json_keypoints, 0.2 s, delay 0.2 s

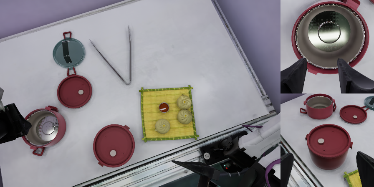R 30 -36 278, 66 75 0, 75 -66 1, 81. L 322 356 156, 45 -6 -89, -8 -100 3, 42. Camera 156 -4 755, 22 -8 -97, -34 -94 0
{"right": {"points": [-49.6, -126.5, 277.6, -8.5, -2.9, 277.5, 67.6, -69.8, 278.1]}, "left": {"points": [268.2, 363.4, 262.8, 319.9, 325.0, 156.9, 325.0, 386.4, 155.1]}}

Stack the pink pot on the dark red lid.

{"right": {"points": [-49.6, -126.5, 277.6, -8.5, -2.9, 277.4, 67.6, -69.8, 278.2]}, "left": {"points": [287.9, 385.9, 266.1, 346.7, 355.2, 161.1, 345.4, 419.0, 161.2]}}
